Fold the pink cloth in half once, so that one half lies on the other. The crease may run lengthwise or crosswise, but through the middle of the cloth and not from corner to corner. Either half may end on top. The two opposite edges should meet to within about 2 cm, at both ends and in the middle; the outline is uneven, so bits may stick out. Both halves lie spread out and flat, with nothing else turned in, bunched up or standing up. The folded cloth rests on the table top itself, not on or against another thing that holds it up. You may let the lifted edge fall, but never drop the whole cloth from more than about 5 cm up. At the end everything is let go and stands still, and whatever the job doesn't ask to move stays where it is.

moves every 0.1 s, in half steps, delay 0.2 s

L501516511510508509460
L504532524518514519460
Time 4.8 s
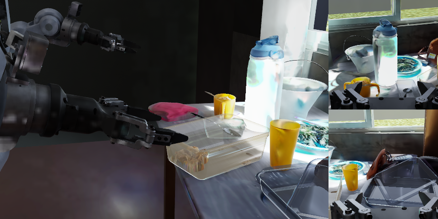C518 R509553386584528546547506412090e354560344 L479545547595527488486505401090e324558531

L505540536523516522460e501416603
L503542536523516522469e501402603
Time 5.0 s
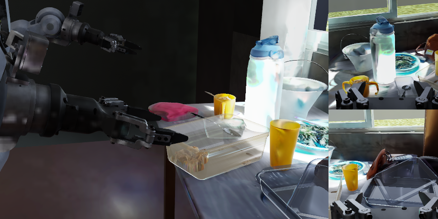C518 R509553386584528546547506412090e354560344 L480547547594532485482508402070e324555535

L501548535525516525481
L502546533523516522491
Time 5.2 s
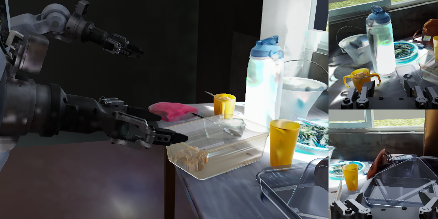C518 R509553386584528546547506412090e354560344 L481550550590540482475515404044e325547545

L504546534523516522500
L504548534523516522500e532410570
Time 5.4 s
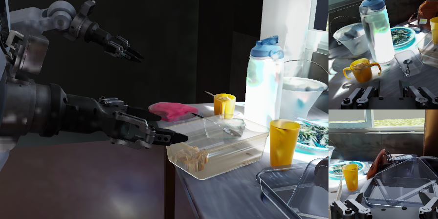C518 R509553386584528546547506412090e354560344 L482555553585549481468521408031e326539554

L504548534523516522500e537406567
L501552535523516524500
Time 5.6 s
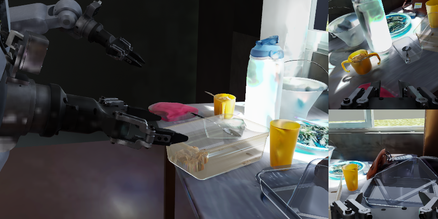C518 R509553386584528546547506412090e354560344 L482559555580557480460525412030e329532560

L501552535523516524500
L504550534523516522500
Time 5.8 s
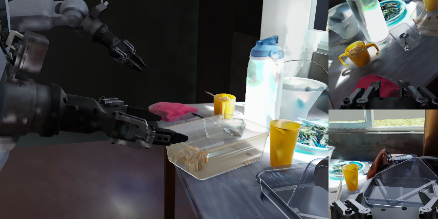C518 R509553386584528546547506412090e354560344 L483564558574565481453529417030e333523567

L504552532523518522500
L502556532523518522500
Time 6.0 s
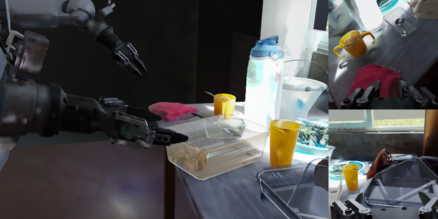C518 R509553386584528546547506412090e354560344 L484569561567572482446532422030e338517571

L502554532521514522500
L500548525516512518500
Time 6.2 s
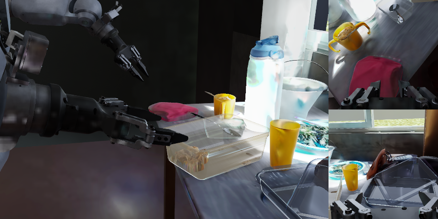C518 R509553386584528546547506412090e354560344 L485574564561578485438534429030e344512575

L499540520513510516500
L497524514508506510500
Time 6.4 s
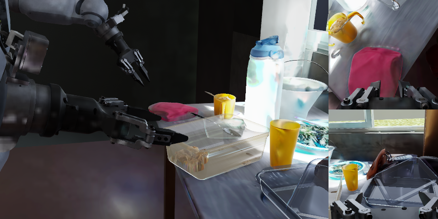C518 R509553386584528546547506412090e354560344 L485578566556582487434534434030e348509577

L500518510506504508500
L500520510506504508500
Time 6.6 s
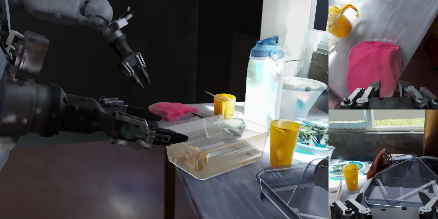C518 R509553386584528546547506412090e354560344 L485583568550586489429534438030e353505579

L500522510506506508500
L498520508507506506500
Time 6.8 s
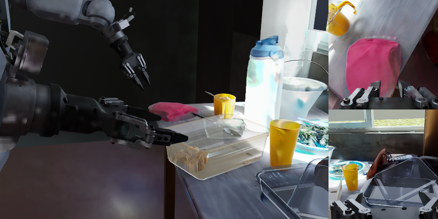C518 R509553386584528546547506412090e354560344 L486584568548587490427533440030e355504580

L498518508507504506500
L498518508505504505500
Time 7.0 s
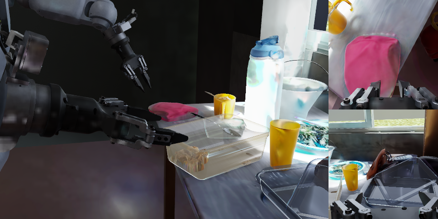C518 R509553386584528546547506412090e354560344 L486586569546588491425533442030e357503581

L500516510505504505500
L498514508505502505500
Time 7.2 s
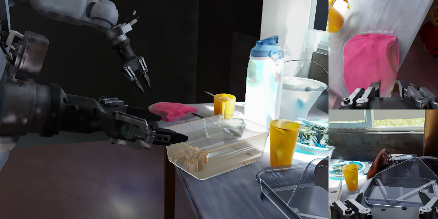C518 R509553386584528546547506412090e354560344 L486587569545589492424533444030e359502581

L498508501
L498506501
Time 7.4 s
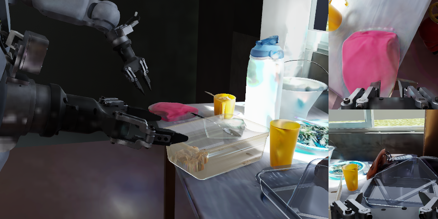C518 R509553386584528546547506412090e354560344 L486589570543590494423533446030e360501581

L498504501
L498504501
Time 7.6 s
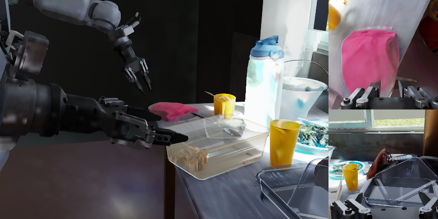C518 R509553386584528546547506412090e354560344 L486589571542590494422533446030e361500582

hold
hold
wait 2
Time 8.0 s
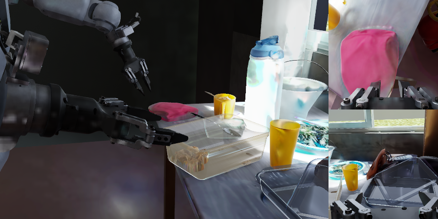C518 R509553386584528546547506412090e354560344 L486589571542591494422533446030e361500582

hold
L520518486504500501500
L537536476510500500500
L532540471510502502500
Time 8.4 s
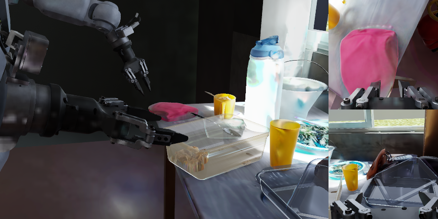C518 R509553386584528546547506412090e354560344 L487590571542591495423533446030e363499582

L518542478509500504500
L514538487510498502500
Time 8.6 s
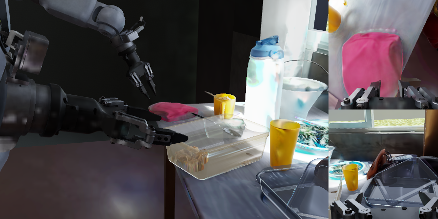C518 R509553386584528546547506412090e354560344 L490592569543590498423535447030e368497583

L511536490508500502500
L506530491508500502500
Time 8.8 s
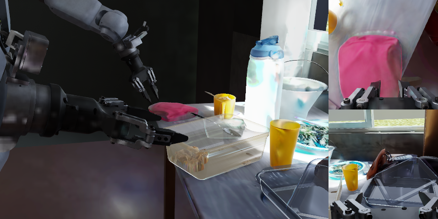C518 R509553386584528546547506412090e354560344 L493597566542591502423537448030e376494583

L506522493506500501500
L504518491504500501500
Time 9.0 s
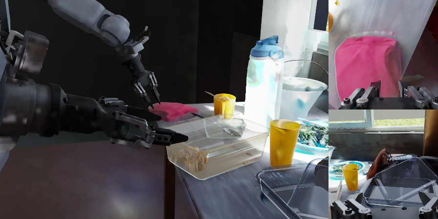C518 R509553386584528546547506412090e354560344 L494600565542591504423538449030e380493583

L503512495
L500512498e519488497
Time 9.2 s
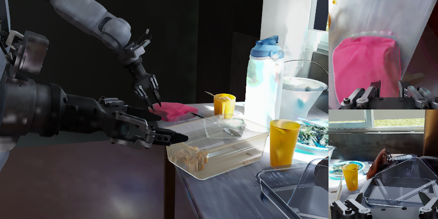C518 R509553386584528546547506412090e354560344 L495602565542591506423539450030e383492583

L500512500e519486497
L500514502
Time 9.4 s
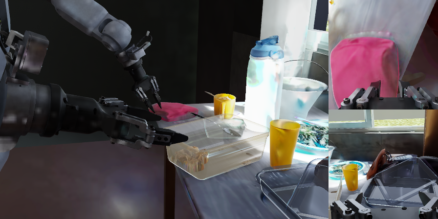C518 R509553386584528546547506412090e354560344 L495604564541591507423539450030e385491582

L500512502
L500508502502500500470
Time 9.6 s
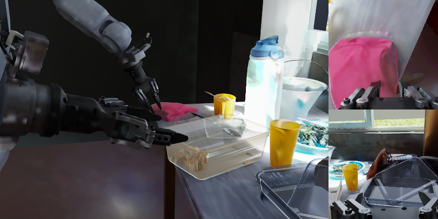C518 R509553386584528546547506412090e354560344 L495605564541591507423539450030e386490582

L498504500500500502470
L494504499500500502481
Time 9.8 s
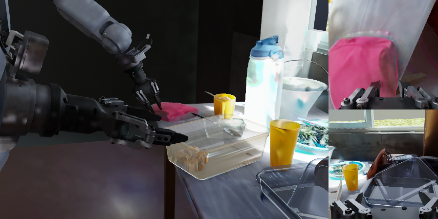C518 R509553386584528546547506412090e354560344 L496606564542590507423540450025e387490582

L494504499500500502490
L494504499500500502490
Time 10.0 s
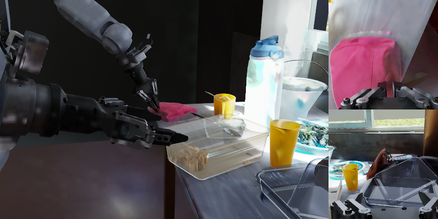C518 R509553386584528546547506412090e354560344 L496606564542590507423540451010e388490582

L494504499500500502490
L494504499
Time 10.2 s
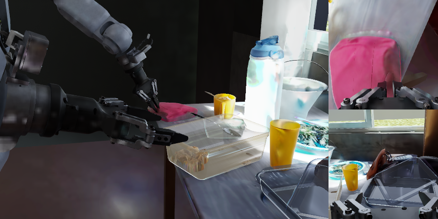C518 R509553386584528546547506412090e354560344 L496606564542591507423540451010e388490582

L496504499
L496502499
L496502499
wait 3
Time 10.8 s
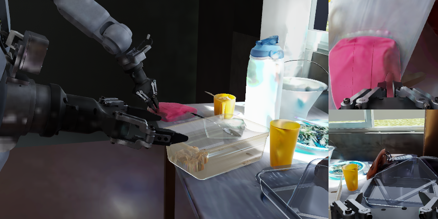C518 R509553386584528546547506412090e354560344 L496606564541591507422539451010e388490582

hold
L507478504494498507490
L512458509490498516490
L532436520487500517490
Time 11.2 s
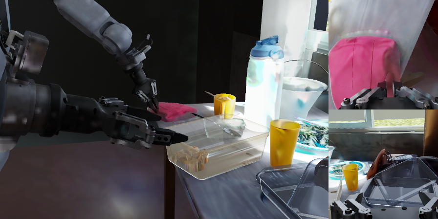C518 R509553386584528546547506412090e354560344 L495606564539592506422537450010e388489582

L545424526487504517490
L554424532490504516490
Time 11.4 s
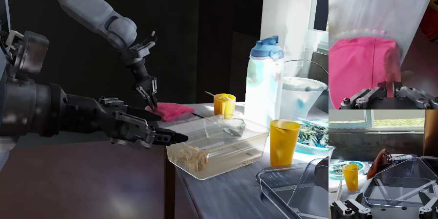C518 R509553386584528546547506412090e354560344 L494603564531595501419527449010e390487581

L557428535490502514490e568450474
L561442538490502514490e580458468
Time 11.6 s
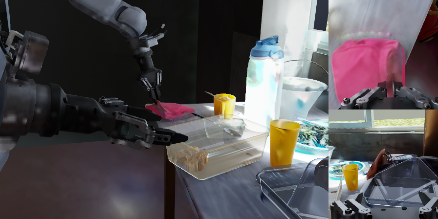C518 R509553386584528546547506412090e354560344 L497598566523597496416518449010e394483580

L561456544492502515490
L563476547493500511491
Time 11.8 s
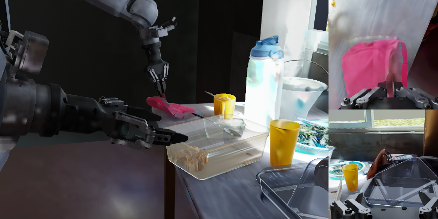C518 R509553386584528546547506412090e354560344 L500593567518598492414511449010e400480578

L567486546494500509490
L564502543497500505491
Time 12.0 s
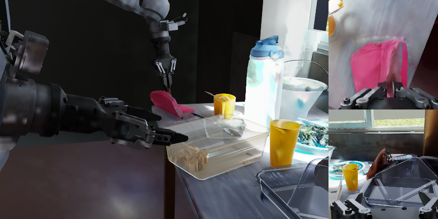C518 R509553386584528546547506412090e354560344 L506589571510599487413502451010e411477574

L560512540
L537510526500498500491
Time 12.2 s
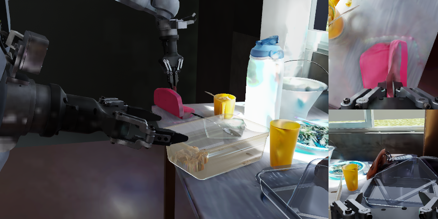C518 R509553386584528546547506412090e354560344 L511589574506599484413497451010e419479570

L531512518
L534514513
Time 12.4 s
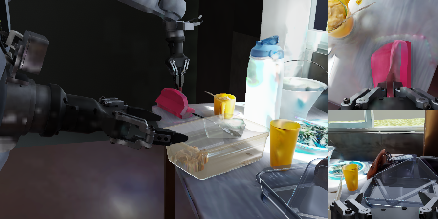C518 R509553386584528546547506412090e354560344 L516591578505599484413496451010e425482567

L530516512
L523508508
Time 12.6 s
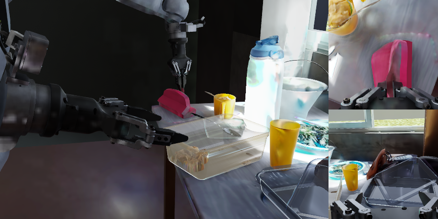C518 R509553386584528546547506412090e354560344 L518592579504599484413496451010e428484565

L519506507
L517508504
